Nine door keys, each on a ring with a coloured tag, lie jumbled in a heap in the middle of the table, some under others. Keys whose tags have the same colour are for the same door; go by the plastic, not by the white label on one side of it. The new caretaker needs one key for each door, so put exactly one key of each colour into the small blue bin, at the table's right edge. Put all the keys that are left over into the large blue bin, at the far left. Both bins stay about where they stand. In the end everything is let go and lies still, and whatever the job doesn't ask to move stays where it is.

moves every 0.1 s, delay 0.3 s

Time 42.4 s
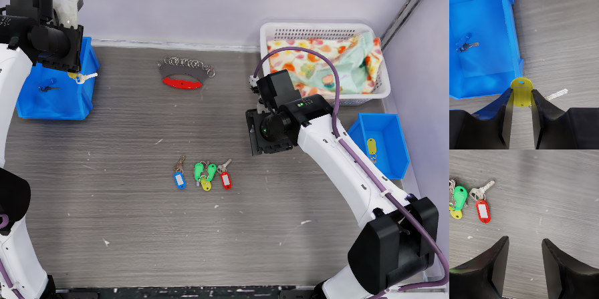C565 R528686334486594532597506524038 L417665380500580560599506491021

R485528491492501494500 L486524523498499498500
R492518497494501494500 L497519516
R496507502497501496500 L503509505
R498502501498501497500 L503497503
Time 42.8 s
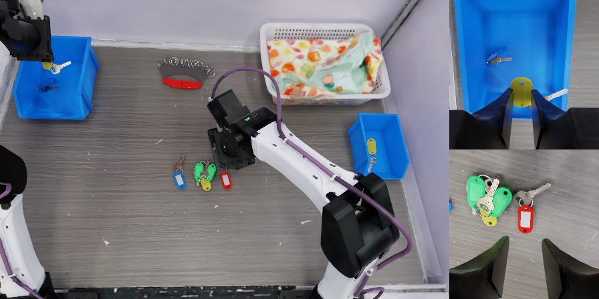C565 R514701327488597521596506528038 L401675391495579561600504504021

R501500498498500497500 L503492503503502499500
R502499497499500497500 L502492503503502499500
R502498496 L502492503503502500500
R502497496 L501492503503501500500
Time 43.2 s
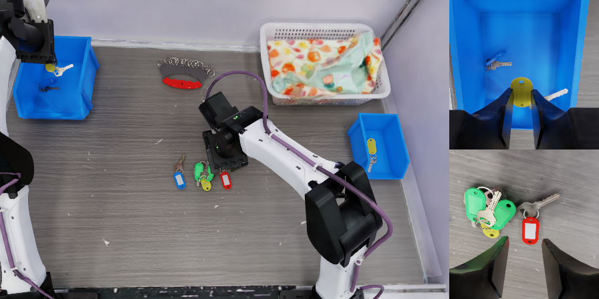C565 R512703329490598519596505527038 L401679391496582558600503503021

R503497497 L501492503503501500500
R503497497 L500492503503501500500
R503497497 L500492503
R502498498 L499492503
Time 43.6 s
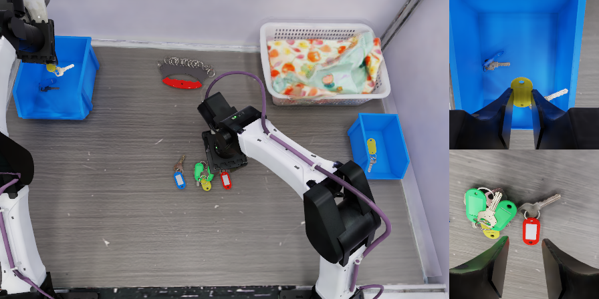C565 R512704329490598519596504527038 L402679391497582558600502502021

R501498499 L499493503
L499493502
L500494501
L500494500
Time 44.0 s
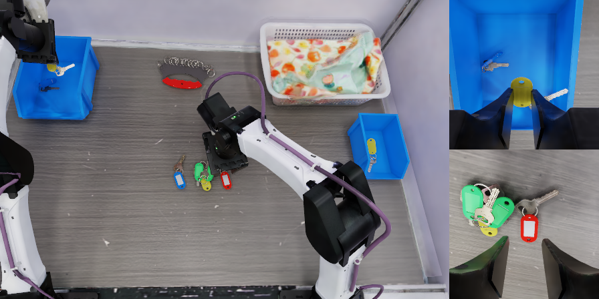C565 R513703328492598518596503527038 L402679392498581558600501502021

L500495500
L500496499
L500497498
L500498499
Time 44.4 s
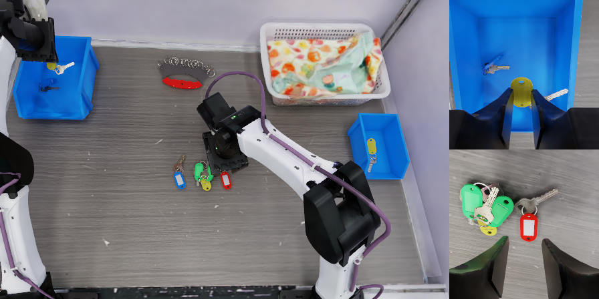C565 R513703328492598518596502527038 L402678392498580560600502502021

hold
hold
L500502499
L500502499
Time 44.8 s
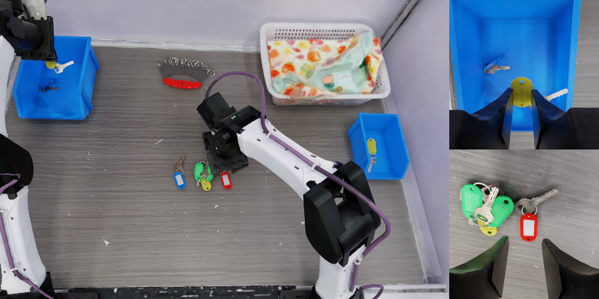C565 R513703328492598518596502527038 L402677392498580560600502502021

L500502499
L500502499
L500502499
L500502499
R501507498498501499500 L500513496496500500500
R503515496495502498500 L501525493493500500500
R504522494494502497500 L502543488488500499500
R505528493492501495500 L502561483483500499500
R505529492492501495500 L502566485483500499500
R505527492492501495500 L502569489484500499500
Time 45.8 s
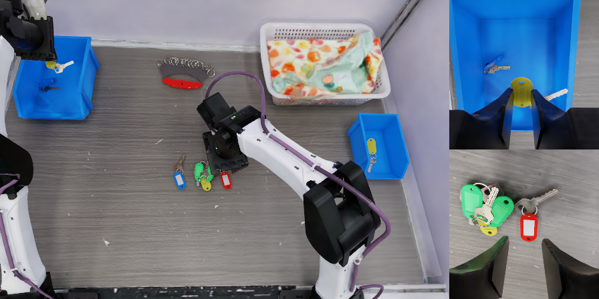C565 R513704328493598518596502526038 L402679391498581558600501501021

R505521494494501496500 L501571492484500499500
R504518494495500497500 L501573492484500499500
R504514495496500498500 L501565492486500499500
R504512496496500498500 L501552492488500499500
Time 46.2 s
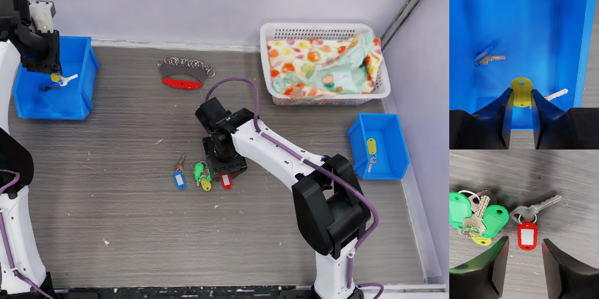C565 R514710327496599513597500526038 L402688389499586551600501501021

R503511496497500498500 L501537493491500500500
R503511495497500498500 L501531494493500500500
R503510496497500498494 L501527494493500500514
R503510496497500498494 L501525494494500500512
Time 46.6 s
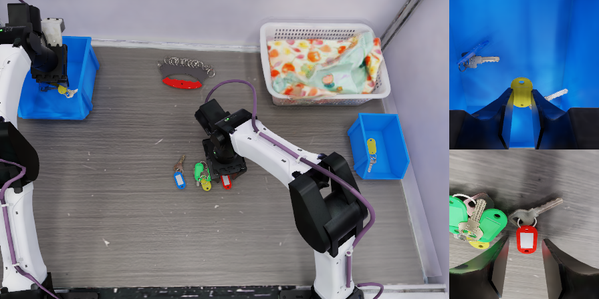C565 R514711326497599511597500526038 L402700388500590543600500501021

R503510496497500498489 L501525494494500500509
R503508496498500499489 L501525494494500500500
R503507497498500498489 L501525494494500500500
R503507497498500499489 L501522494495500500500
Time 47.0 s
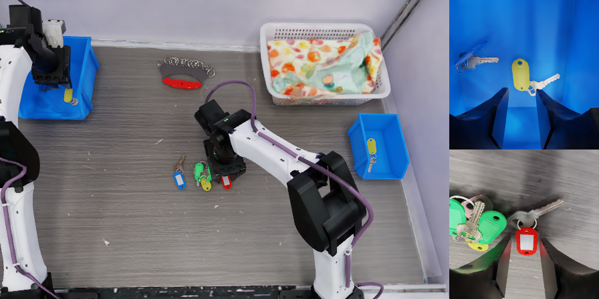C565 R514712326497599510597500526031 L402701388500590543600500501033

R503507496498500499489 L501514495496500500500
R503507497498500499489 L501505498
R502507496498500499489 L500498501
R502507496498500499494 L500496502
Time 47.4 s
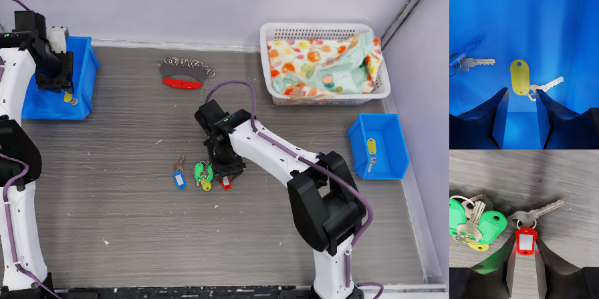C565 R514712326498599510597500526021 L403707386500593537600499501033

R502507496498500499494 L500495502
R501502498499500500494 L500485503503500501500
R500497499501500501504 L500476504505500501500
R498485501504500503500 L499457505509500501500
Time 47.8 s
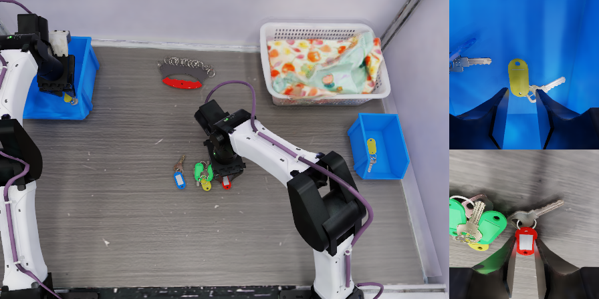C565 R514712326498599510597500526021 L403708386500593537600499501033

R497473504507500505500 L499439506513500501500
R496459506510500507500 L499419506517500502500
R495446508513500509500 L498404505520500502500
R493436510516500511500 L499412502518500502500
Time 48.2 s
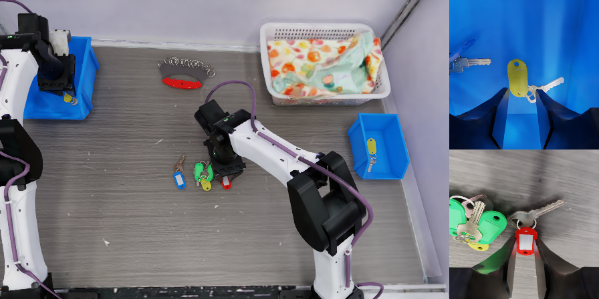C565 R514712326498599510597500526021 L403707386500593538600499501033

R494432509516500512500 L499431500514500502500
R496441506514500510500 L499458499508500501500
R498452504511500508500 L499476499505500500500
R498465502508500506500 L499482498503500500500
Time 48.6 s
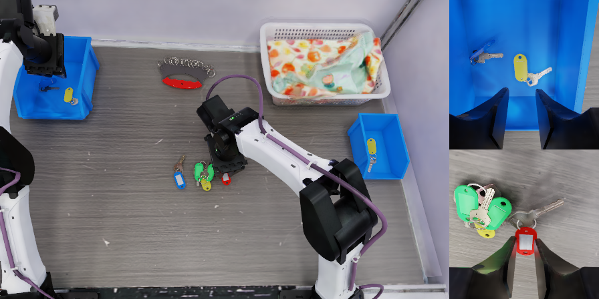C565 R513703327492598518597503526021 L403686388499586551600501501033

R499473501506500505500 L499484498503500500500
R499476501505500504500 L499484498503500501500
R499476501505500504500 L499484498503500501500
R499476501505500504500 L499484498503500501500
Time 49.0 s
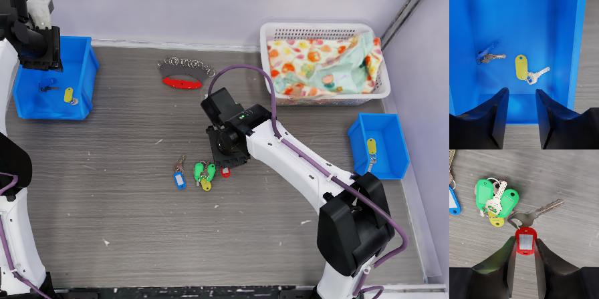C565 R512695329488596525596506526021 L403682388499584554600501501033

R499476501505500504500 L499485499503500500500
R499478501505500504500 L499487499
R498482501504500503500 L499492499
R498491501
L499502499
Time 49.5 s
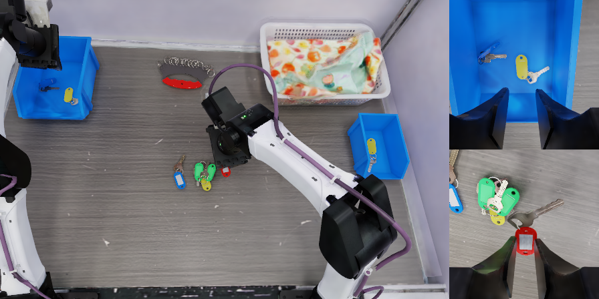C565 R512693329486595526596507526021 L403679388498583555600501501033

R499502501 L499503500
R499502501 L500503500
R499502501 L500503500
R499502502 L500503501
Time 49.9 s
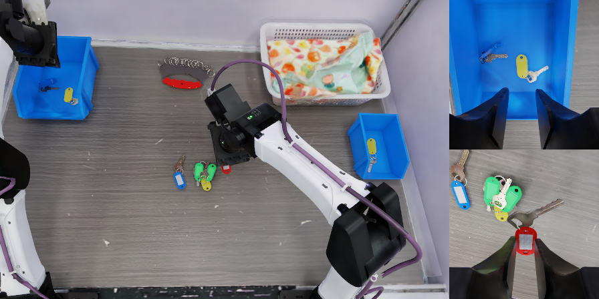C565 R512689329484594529596508526021 L403677388498583556600502501033

R499502502 L500503501
R499502501 L500503501
R499502501 L500503501
R499502501 L500503501
R499502501 L500502501
R513496502500499498500 L506498490496500500500
R526491502500499496500 L512494480491500499500
R548481505501500495500 L525481476492500499500
R566469508503501494500 L538470477494501499500
R576459510506501495500 L556481474494501498500
R578453510507500496500 L567491469493502497500
R577456510508499495500 L571507461490501496500
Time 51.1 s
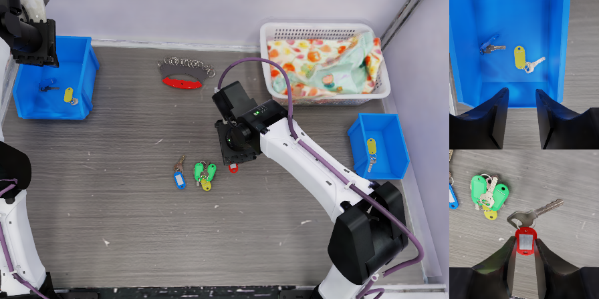C565 R519689330488595528597505524021 L406671384498584555600502500033

R576462510507499495500 L570504458492501497500
R576468510506499494500 L567501460495500497500
R576470511506499495500 L566503465498499497500
R576472513508499495500 L566511467498499496500
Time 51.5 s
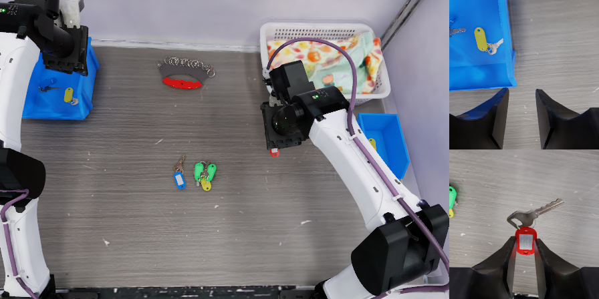C565 R544677336493593535599501517021 L427670375503588547600500493033

R576475513509499495500 L565518467497498497500
R576481513508499494500 L565522468496499497500
R575485516509499494500 L565523468496499497500
R576489520509499494500 L565523467496499497500
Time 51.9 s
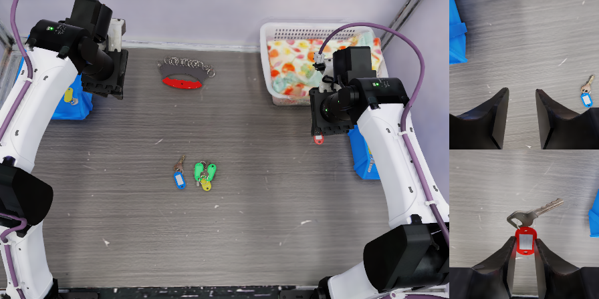C565 R572669342501591541600495509021 L451673359507592539599497488033

R578495524509500494500 L564523466496498497500
R576508524507501494500 L565524466496498496500
R573516522506502495500 L565528467496499497500
R552528516499500499500 L561539466494499498500
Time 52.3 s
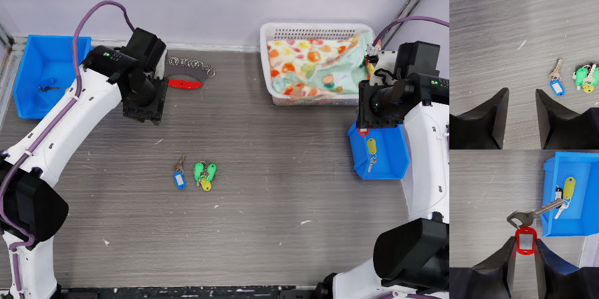C565 R598665345508588547599490501021 L473681348510594532598495483033

R535535513493498503500 L557550466492500500500
R517530513494497503500 L541556471489499505500
R507523510495496503500 L526556477488499508500
R499511503498496502500 L514545487490498508500
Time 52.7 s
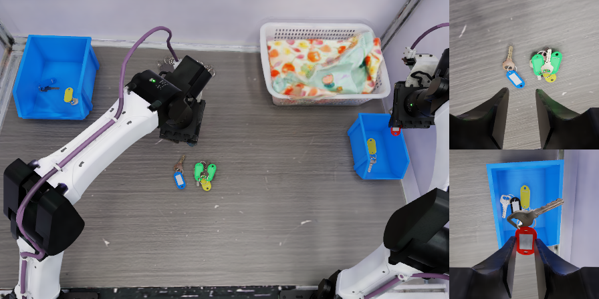C565 R618673349513589545599488495021 L493685336516594529597490478033

R499500503500497501500 L508530492493498507500
R499498502501497500500 L504518497496497505500
R499498501501497500500 L502514497497498504500
L499513497497498504500
